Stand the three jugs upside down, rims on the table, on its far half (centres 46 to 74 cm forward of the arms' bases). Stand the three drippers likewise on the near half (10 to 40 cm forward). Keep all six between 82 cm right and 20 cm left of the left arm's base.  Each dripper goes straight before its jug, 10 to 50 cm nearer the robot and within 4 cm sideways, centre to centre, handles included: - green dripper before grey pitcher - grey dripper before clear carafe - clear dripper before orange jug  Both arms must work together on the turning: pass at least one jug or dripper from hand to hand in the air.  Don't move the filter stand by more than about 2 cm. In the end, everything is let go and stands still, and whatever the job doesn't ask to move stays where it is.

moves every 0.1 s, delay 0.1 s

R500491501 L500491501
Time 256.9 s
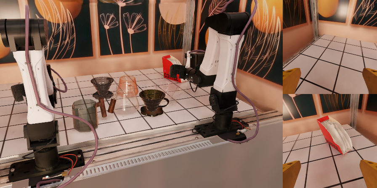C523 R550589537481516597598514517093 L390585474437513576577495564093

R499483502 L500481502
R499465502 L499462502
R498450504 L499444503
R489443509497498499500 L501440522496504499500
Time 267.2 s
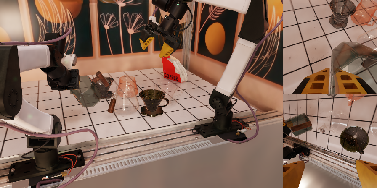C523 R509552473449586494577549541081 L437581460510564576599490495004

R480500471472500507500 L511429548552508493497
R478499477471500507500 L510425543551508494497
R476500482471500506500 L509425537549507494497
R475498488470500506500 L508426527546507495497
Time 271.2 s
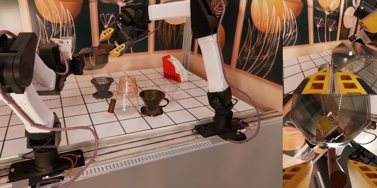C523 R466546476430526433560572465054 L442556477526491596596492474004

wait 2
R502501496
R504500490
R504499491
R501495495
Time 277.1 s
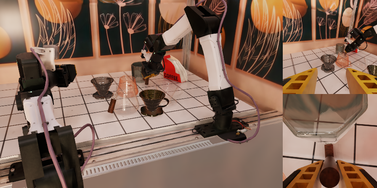C523 R508603551473582550590503544019 L435558453525492596596492474041

hold
L500498500
hold
hold
L500498500
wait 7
R500500499500499500535
R500500499500499500535
R500500499500499500527
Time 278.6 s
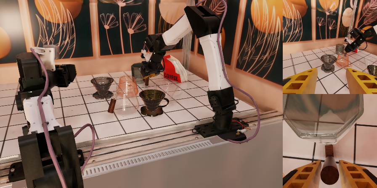C523 R508603551472582551590503544039 L435558453525492596596492474041

R501501498
R501502497
R501502497
R501502498
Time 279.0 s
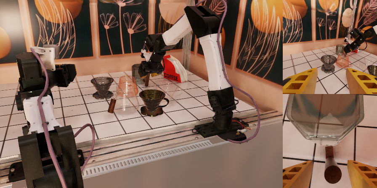C523 R507602552472581551590503544053 L435558453526491596596493474041

R503492494
R505483490
R508466482
R509450475499499498500
R487448465500490493500
R465453459500481487500
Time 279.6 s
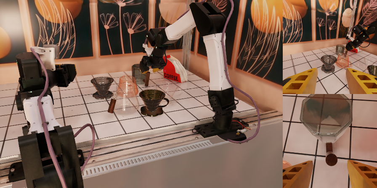C523 R509593548472581552589503545053 L435558453526491596596493474041

R444466453501473482500
R439479448502470478500
R445497448502471475488
R450512450502471472488
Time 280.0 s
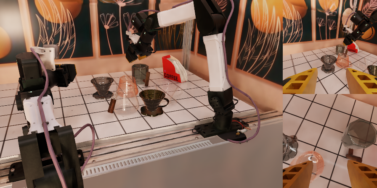C523 R489576535464580549573492568051 L435558453526491596596493474041

R454522449502472471494
R455523449504472472500
R460523452505473475500
R464525455506475476500
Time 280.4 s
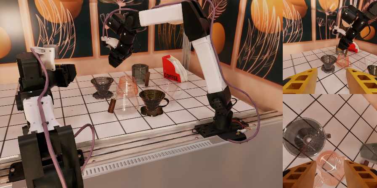C523 R469578519466585541545476586042 L435558453526491596596493474041

R473526462506479479500
R478526467506481480500
R485524472505485483500
R488520477505488485500
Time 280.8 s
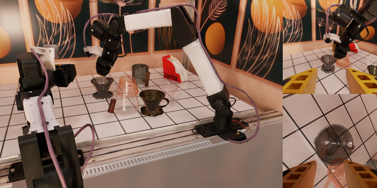C523 R458582507468587538521467592042 L435558453526491596596493474041

R496516486503492488500
R501513492502496490500
R505512497502499492500
R506512498501500493500
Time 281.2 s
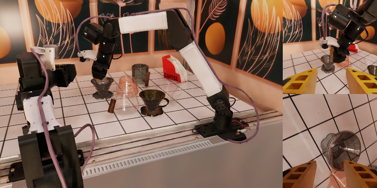C523 R454584502470588537509464593042 L435558453526491596596493474041

R505512498501500493500
R505512498501500493500
R504511498501500494500
R503508497501500496500
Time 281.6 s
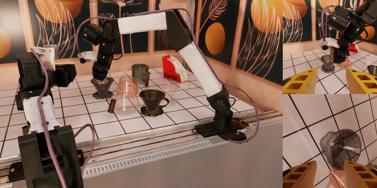C523 R454586502473588538508463592042 L435558453526491596596493474041

R501503497
hold
hold
hold
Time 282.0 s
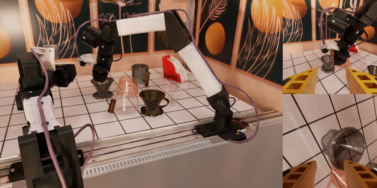C523 R455587501475589539506462592042 L435558453526491596596493474041

hold
R497509504
R494519508
R492529512
R490535516
R491532514
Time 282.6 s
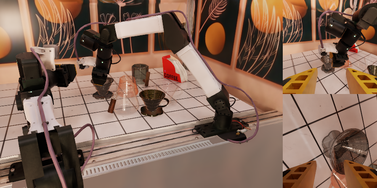C523 R454592502476589539505462592042 L435558453526491596596493474041

R493526514
R495515512
R496508509
R497505507
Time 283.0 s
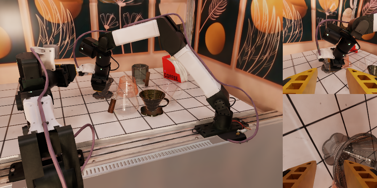C523 R452598504477589539505461592042 L435558453526491596596493474041

R498506506
R499506506
R499507506
R500506505
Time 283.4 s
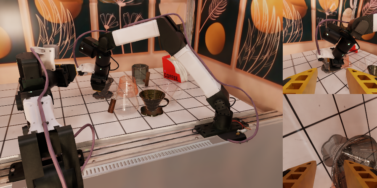C523 R452598504476589539505461592042 L435558453526491596596493474041

R500505502
R499503499
R498502498
R499501498
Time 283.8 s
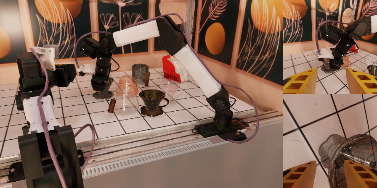C523 R452599506475588540507461592042 L435558453526491596596493474041

R499501498
hold
hold
hold
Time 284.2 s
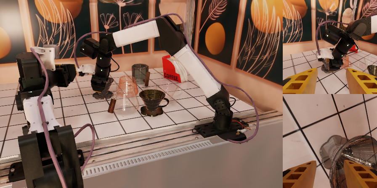C523 R452600506475589539506462592042 L435558453526491596596493474041

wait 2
R500499499500500499460
R500499499500500499460
R500499499500500499480
R502501498499500498495
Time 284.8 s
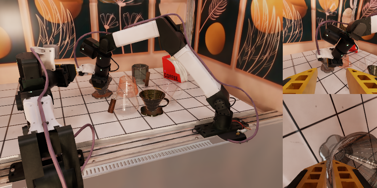C523 R451599506474588539506461592005 L435558453526491596596493474041

R502499499
R502499499
R502490499 L500500500500500499513
R502481500 L500500500500500499513
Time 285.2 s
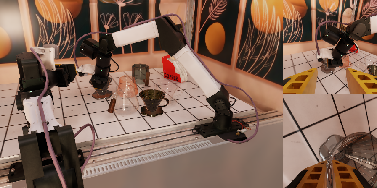C523 R451600506475589539506461592005 L435558453526491596596493474044

R500467496497501503495 L500500500500500500507
R497456493495503507496
R494456483488506514496
R491458475481510519496
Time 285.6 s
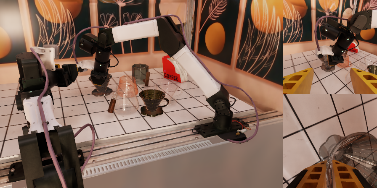C523 R451595505476590536505464593005 L435558453526491596596493474054

R491459469475512523496 L500500500500500500526
R488450466473514526496 L500500500500500500526
R487440466472514528496 L500500500500500500514
R486437468470514529496
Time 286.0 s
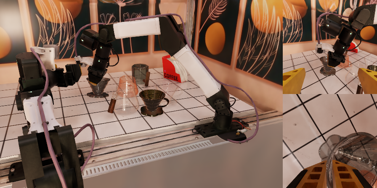C523 R448591496466592517519489598005 L435558453526491596596493474079

R486438471469513529496
R484439475468513528496
R482436478467511528496
R480432480467510529496
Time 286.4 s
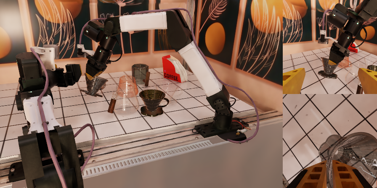C523 R446582487451587495532523592005 L435558453526491596596493474079

R482427481466508529496
R483423482466506529496
R484418484466504529496
R487417486465502528496
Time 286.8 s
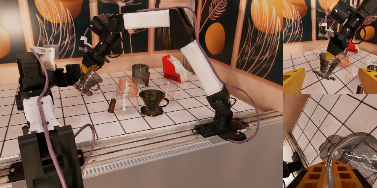C523 R442573483436573475536557574005 L435558453526491596596493474079

R489415489465501527496
R491413492465499527496
R492411496465498526496
R494411499466496526496
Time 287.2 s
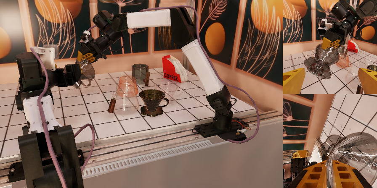C523 R438563483426553459531581550005 L435558453526491596596493474079

R498414502468493524496
R503421503471491521496
R508432502475489517496 L500497504501501496500
R511443501479487514496 L499494508501503493500
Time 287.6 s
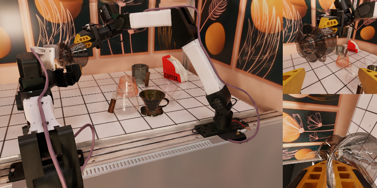C523 R435544486418521446515598515005 L435558453526491596596493474079

R513457500483486510496 L499490515501505488500
R514469500487487507496 L499486519502507484500
R512479499492490505496 L502482521504509480500
R510483497497493505496 L505478521507511478500
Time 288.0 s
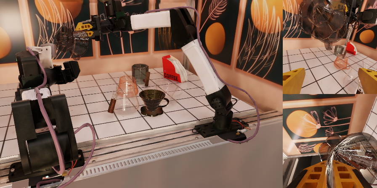C523 R437534488422506438509600498005 L433559458526493596594481473079

R508486496500495505496 L512473526509509484500
R506490496501497505496 L517470530510507490500
R505492497502498505496 L518466528512504496500
R505493498502498505496 L510463527513498499500
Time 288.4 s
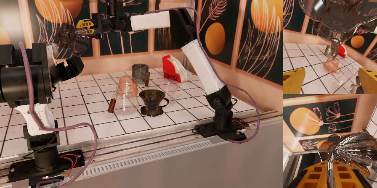C523 R438532488425502434508599493005 L437560469537491593584460463079

R504490498503499505496 L504469520512496500475
R504489499503499505496 L502476517509495500475
R503491500502500503496 L499484510506495499486
R503493500 L498487505505496500500
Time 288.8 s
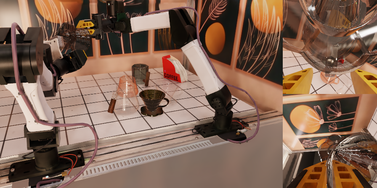C523 R438532487426501433506600494005 L440555476537486592584462460056

R502495500 L498489501505497500500
R502495499 L498490501504498500500
R501496499 L499491501504498500500
R501496499 L499492501503498500500
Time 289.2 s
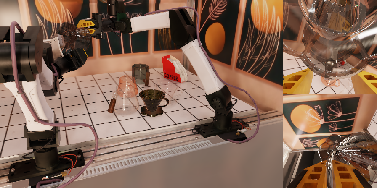C523 R439531488426500433505600495005 L440553477535484592584463461055

R501496499 L499493501503498500500
R501496499 L500495500
R501496499 L500497500
R501496499
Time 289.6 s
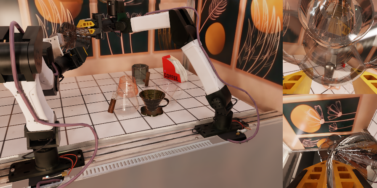C523 R439531488426500433505600495005 L440552477534482592585464462055

R501496499
R501496499
R501497499
hold
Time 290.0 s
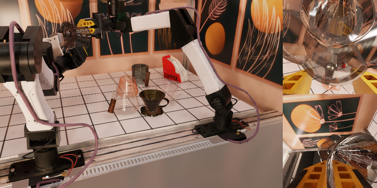C523 R439531487426500433505600495005 L440551477533481592585464462055

hold
hold
R499502500
hold
